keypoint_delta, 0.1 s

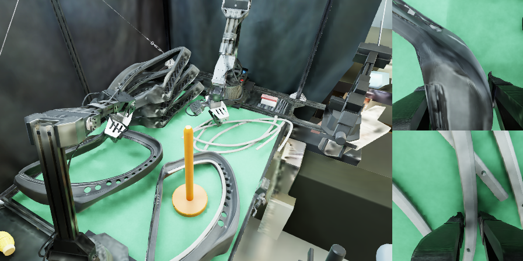R 101 706 807, 1 100 2, -33 -1 94, 11. L -298 655 676, -40 89 22, 24 -13 96, 47. Camera 723, 0 68 73, 100 -1 0

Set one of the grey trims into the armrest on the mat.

R499477498495499507503500486 L496526494480506447502492533
